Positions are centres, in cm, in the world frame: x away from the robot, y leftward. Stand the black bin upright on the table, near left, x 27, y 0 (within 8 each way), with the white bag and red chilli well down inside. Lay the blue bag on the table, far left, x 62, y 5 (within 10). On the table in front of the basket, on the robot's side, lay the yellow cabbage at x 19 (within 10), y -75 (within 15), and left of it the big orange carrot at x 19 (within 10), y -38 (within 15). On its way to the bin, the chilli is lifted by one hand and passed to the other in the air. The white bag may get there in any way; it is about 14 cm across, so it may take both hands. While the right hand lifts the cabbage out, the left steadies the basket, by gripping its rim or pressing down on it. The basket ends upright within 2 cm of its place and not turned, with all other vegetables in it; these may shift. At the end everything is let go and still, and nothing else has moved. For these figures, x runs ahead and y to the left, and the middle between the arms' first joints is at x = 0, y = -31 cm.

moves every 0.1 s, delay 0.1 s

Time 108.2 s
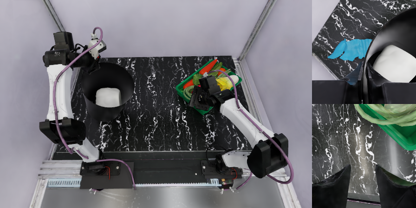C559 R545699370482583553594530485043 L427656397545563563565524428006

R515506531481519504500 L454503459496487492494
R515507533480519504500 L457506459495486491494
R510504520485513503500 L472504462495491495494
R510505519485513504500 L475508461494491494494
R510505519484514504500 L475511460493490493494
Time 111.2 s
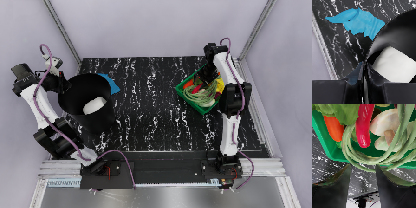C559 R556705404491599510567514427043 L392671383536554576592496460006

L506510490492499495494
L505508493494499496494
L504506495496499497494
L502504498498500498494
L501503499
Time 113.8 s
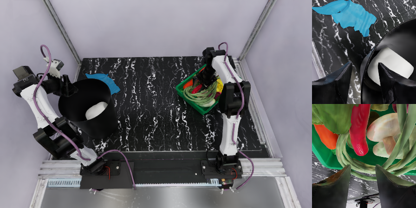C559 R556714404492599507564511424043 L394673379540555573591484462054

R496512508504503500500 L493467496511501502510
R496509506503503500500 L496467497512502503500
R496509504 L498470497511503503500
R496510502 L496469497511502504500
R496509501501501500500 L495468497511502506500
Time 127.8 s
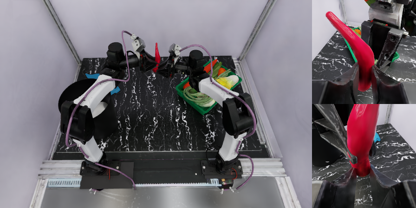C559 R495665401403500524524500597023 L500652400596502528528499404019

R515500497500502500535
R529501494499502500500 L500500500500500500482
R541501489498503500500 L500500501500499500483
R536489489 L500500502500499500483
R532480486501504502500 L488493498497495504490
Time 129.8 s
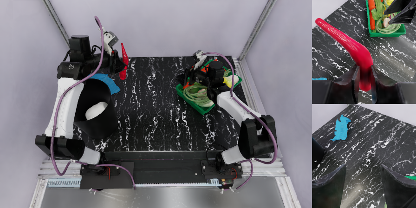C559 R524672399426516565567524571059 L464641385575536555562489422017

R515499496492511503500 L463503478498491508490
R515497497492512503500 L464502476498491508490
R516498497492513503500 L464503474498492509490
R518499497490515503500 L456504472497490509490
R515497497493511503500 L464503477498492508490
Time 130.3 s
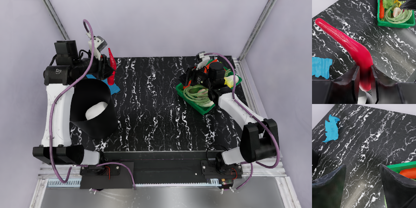C559 R530675400436523573576531557059 L450642379565544562572490431017

R515497497493511504500 L466503475497493508490
R515498499492512504500 L466505474496493508490
R518498499492515504500 L460506471495491509490
R515495499494512504500 L468506475496493508490
R516492501494513504500 L470508473496494508490
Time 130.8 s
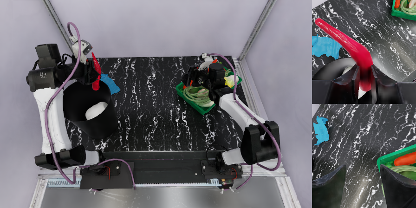C559 R535679400447532579584536541059 L435642373553551568581493442017

R517492502494514504500 L469510472495494509490
R518492504493515504500 L463511471494492509490
R521491508493517504500 L464519472491492511490
R524490511493519504500 L469529473488493512490
R521490511494517504500 L478530477488495510490
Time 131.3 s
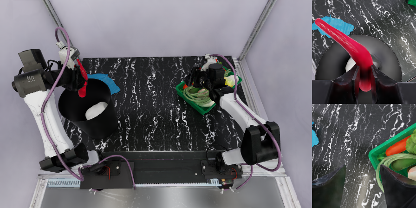C559 R540682401461541582589539523059 L422645366540559571588497453017

R523499515491519504500 L484539481486496510490
R525506518489520504500 L488546484484497509490
R529511524487523504500 L491553487483497509490
R532513527487525504500 L492554491484498509490
R532513530488525503500 L493550494487499509490
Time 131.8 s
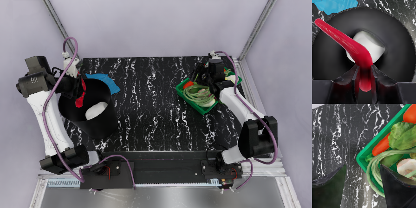C559 R549686407479552583592540498059 L417659361530574560591497458017

R531513532489524503500 L493544496491498508490
R526509527491519503500 L493533497495498507490
R525509528492518503500 L495530497497499506490
R525509529492518503500 L496530498499499505490
R524509531493518503500 L497532498499499503490
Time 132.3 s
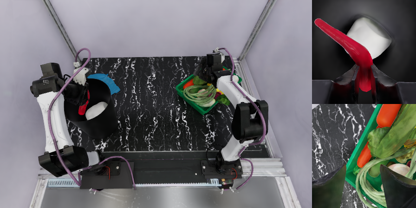C559 R558694418499564577588537471059 L416673360525582551591498459017

R526512533492518503500 L498534498498499503490
R526514530492518503500 L498532500
R525512529492518503500 L498531500
R519507520495514502500 L498523499
R516505515495512502500 L498519499
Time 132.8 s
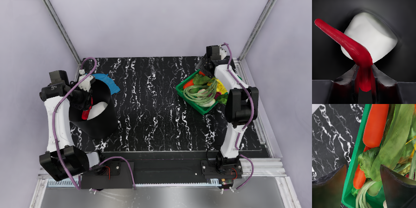C559 R566701431512571569581533452059 L415685360523584549591499459017

R514503512496511502500 L499516499501500502490
R514501515497511502500 L499518497
R514502513497510502500 L500518496
R513503509497509502500 L500516496
R512501507497508502500 L500514496499500501490
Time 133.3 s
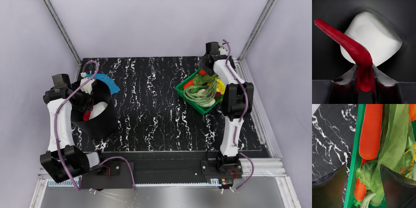C559 R570705436518575564576531443059 L415689361522584549591500459017

R511499507498508501500 L500513496
R510498508499508501500 L501513495
R510499508499507501500 L501514494
R509499506499507501500 L501513494
R508498504499506501500 L501510494
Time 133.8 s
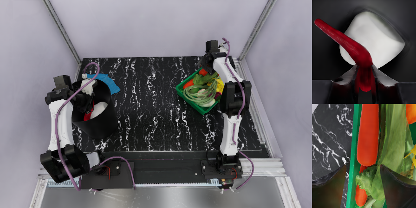C559 R572707439521577560573529438059 L415692361522584549591500459017

R507496502500505501500 L501508494
R506495502501504501500 L501508494
R506494502501504501500 L501508493
R505494502501504501500 L501507494
R505494502501503501500 L501503497
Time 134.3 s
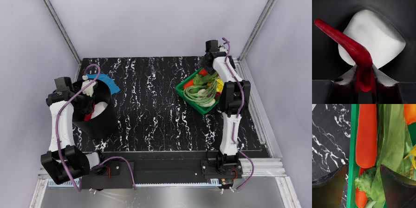C559 R573707439522578559572528436059 L415694360522584549591500459017

R503497502
hold
hold
hold
hold
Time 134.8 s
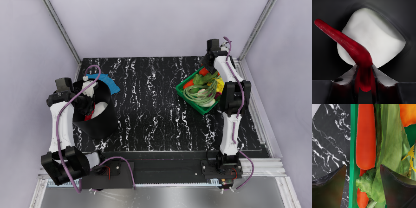C559 R574706440523578559570529435059 L415694360521585549591500459017

hold
R499498500
R499498501
hold
hold
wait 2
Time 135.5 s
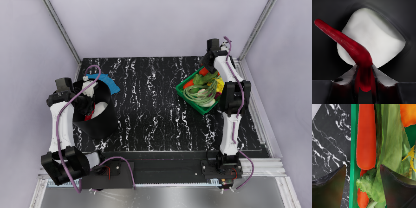C559 R574706440523577559570529435059 L415694360521585549591500459017

hold
R501506503 L500500500499500500527
R502511507 L500500500499500500527
R503515510 L500486500500500500524
R505517513501501500500 L500472500
R505514513 L500457500501501499500
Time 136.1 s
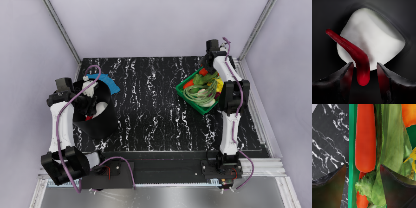C559 R574709441523579557570528434059 L415693360521585549591501459042

R506508515503501500500 L500448500503502498500
R506504516504501501500 L502450496501502497500
R506507516504500501500 L504454493500503495500
R507511513 L505455492500503495500
R506513512 L505458492500504494500
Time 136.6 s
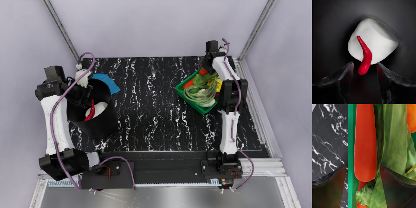C559 R575713444524578558569528434059 L414674362521581555591504458042

R504513510 L505470491499504495500
R503515510 L505475492499504495500
R503517508500500500500 L505480492498503495500
R504518508 L504478494499503496500
R504519507 L504479495500503496500
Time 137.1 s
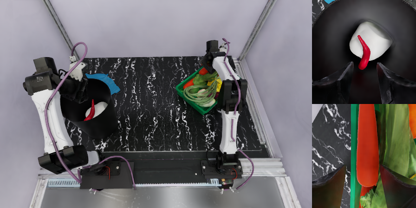C559 R576713447524576560569530434059 L415662361524579556590503457042

R504518504 L504483495500503496500
R504515501 L504486495499502496500
R504513500 L503488496499502496500
R505512500 L503488497500502497500
R505512500 L503488497500502497500
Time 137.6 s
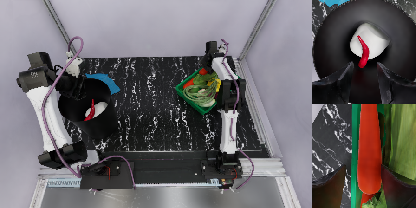C559 R576715449524576560569531434059 L415656361526579556590502456042

R505512500 L503488497500502497500
R505511500 L502490498500502497500
R505511499 L502494498500502497500
R505510499 L502497497500502497500
R505510498 L502497498
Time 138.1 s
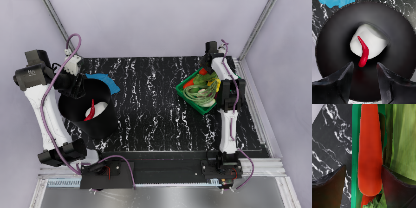C559 R575716449524576560569531434059 L415654361527578556589502455042

R505510498 L502497498
R505509498 L502497498
R504509498 L501497499
R504508497 L501498500
R503508497
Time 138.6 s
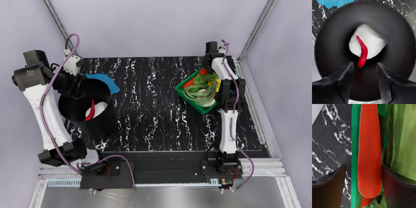C559 R576717450524576561569531434059 L416654360529578556589500454042

R502507496
R502507496497500499500
R502507496497500499500
R502506496
R502506496
R502506496
R502506496
R502505496
R502505496
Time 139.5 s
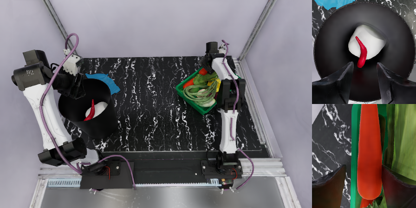C559 R576717450523576561569531435059 L416653360530577556589500454042

R501505496
R501504496
R502504496
R501504496
R501503497
R501503497
R501503497
R501503497
R501503497
R501503497
R501503497
R501503497
R501503497
R501503497
R501503497499500500460
R501503497499500500460
R498502499500500501460
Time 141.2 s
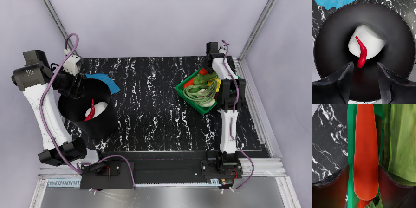C559 R578719448524578558569528433033 L416653360530577556589500454042

R494498502502499501468
R494498502502499501468
R495498503502499501469
R495498502
R495498502
R495498502
R495498502
R495498502
R495498502
R495498502
R494498502
R495498502
R495498502
R495498502
R495498502
R495498502
R492475495501498500490
R489453488501497500490
R481440472500495499490
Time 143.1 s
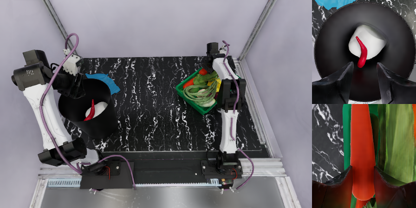C559 R578719448524578558569528433032 L416653360529577556589500454042

R473427458501492498490
R474428467505492498490
R477430483510494499490
R476437492514494499490
R472447489515493499490
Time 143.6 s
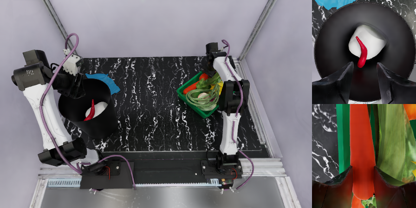C559 R575714433524585546572516433031 L416653360529577556589500454042

R466449480516492499490
R467447487516492500490
R467450487516492500490
R469452488516493500490
R468452484517493500490
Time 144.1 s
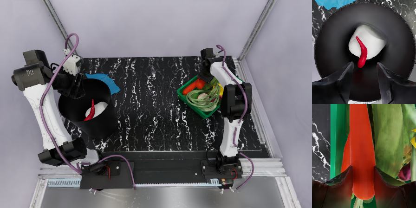C559 R568714419524586546578512439031 L416653360529577556589500454042

R471451488516493501490
R466454487516492502490
R463456486516491502490
R461458480515491502490
R464458486515492503490
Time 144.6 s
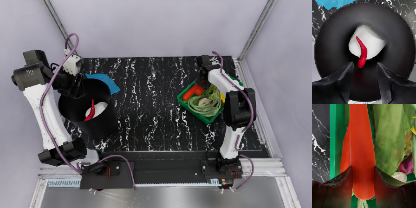C559 R563712408524585547582508443031 L416653360529577556589500454042

R464461485514492504490
R466463483514493504490
R465464476513493503490
R467465482513494504490
R467466482512494504490
